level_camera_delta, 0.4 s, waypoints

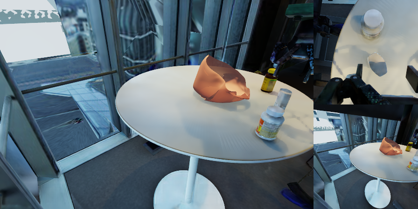R 402 172 444, -29 93 -24, -62 1 78, 70. Camera 328, -1 50 87, 100 3 0

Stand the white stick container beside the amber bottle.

R509502496503498498499
